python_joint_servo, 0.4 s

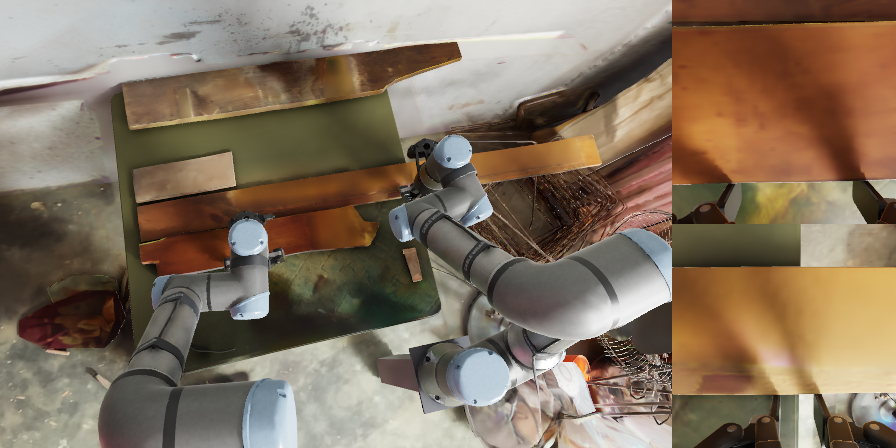R joints -78 -105 -126 -39 90 12, 470 -344 18, -1 0 -100, -1 -100 0, 30. L joints -98 -99 -137 -34 90 -9, 363 122 8, 0 1 -100, 1 -100 -1, 88. Camera 120 86 1239, 25 -15 -96, -20 -97 10
right.servo_j([-1.367, -1.829, -2.207, -0.680, 1.574, 0.202])
right.gripper.move(0.030)
left.servo_j([-1.702, -1.725, -2.392, -0.602, 1.575, -0.151])
left.gripper.move(0.088)

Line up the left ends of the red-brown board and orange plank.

right.servo_j([-1.381, -1.896, -2.108, -0.713, 1.574, 0.188])
left.servo_j([-1.688, -1.789, -2.305, -0.622, 1.577, -0.137])
left.gripper.move(0.087)
